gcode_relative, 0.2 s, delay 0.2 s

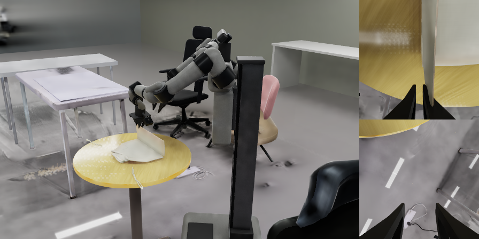R 418 -341 120, 35 0 -94, 88 -35 33, 36. L 479 -103 87, 11 -13 -99, 76 65 0, 8. Base. Camera 90 1714 815, 8 -94 -34, -100 -9 0

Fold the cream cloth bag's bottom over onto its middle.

T1 G91 G1 X0.0 Y0.0 Z0.0 A0.0 B0.0 C0.0 S36.5
T2 G91 G1 X-22.0 Y0.0 Z-4.5 A0.2 B0.3 C-8.6 S4.2
